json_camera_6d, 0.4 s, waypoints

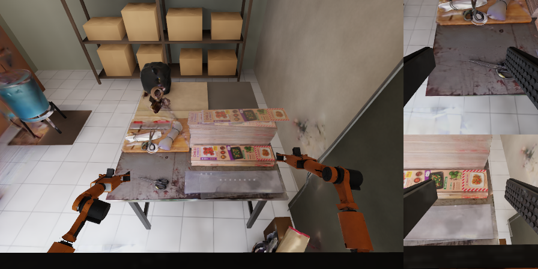R 406 98 937, 0 -9 100, 100 1 0, 72. L -393 188 934, -2 -9 100, 100 2 2, 72. Base. Camera 1104, 0 -68 -74
{"right": {"position": [0.406, 0.098, 0.937], "rotation": [0.006, -0.996, -0.089, 1.000, 0.005, 0.005], "gripper": 0.072}, "left": {"position": [-0.393, 0.188, 0.934], "rotation": [0.017, -0.996, -0.090, 1.000, 0.015, 0.017], "gripper": 0.072}, "base": [0.000, 0.000, 0.000]}

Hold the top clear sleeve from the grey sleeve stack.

{"right": {"position": [0.406, 0.098, 0.937], "rotation": [0.006, -0.996, -0.090, 1.000, 0.006, 0.005], "gripper": 0.072}, "left": {"position": [-0.393, 0.188, 0.934], "rotation": [0.015, -0.996, -0.089, 1.000, 0.014, 0.016], "gripper": 0.072}, "base": [0.015, -0.013, 0.003]}
